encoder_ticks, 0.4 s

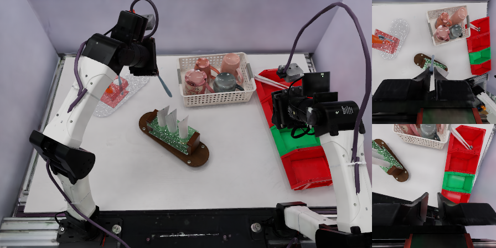R joints 4 64 81 -66 -7 -8, 251 -270 271, 63 17 -76, 26 -96 0, 24. L joints -27 108 128 -68 -2 -22, 395 91 311, 62 -29 -73, -16 -96 24, 11. Camera -173 2 946, 52 -1 -86, -1 -100 0
2096,2780,2965,1293,1969,1955,24,1737,3272,3509,1274,2029,1793,11

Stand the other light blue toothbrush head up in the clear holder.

2096,2780,2965,1293,1969,1955,23,1816,3256,3483,1291,1975,1906,0
